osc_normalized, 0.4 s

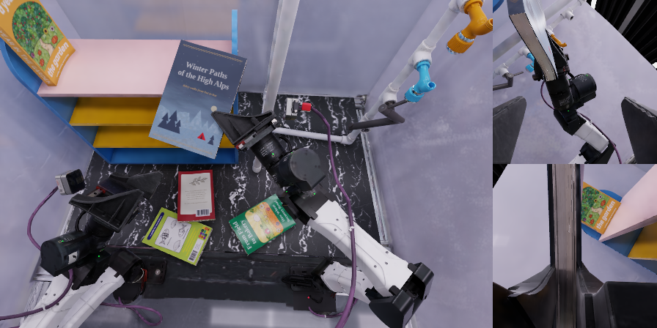R 285 15 480, 68 64 36, 49 -3 -87, 16. L 147 156 431, 62 -51 60, -68 3 73, 96. Camera -28 -41 903, 44 0 -90, 4 -100 2

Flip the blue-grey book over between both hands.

[-0.120, -0.096, -0.142, -0.154, 0.143, 0.202, 1.00, -0.006, 0.134, -0.116, 0.074, 0.144, -0.196, -0.94]
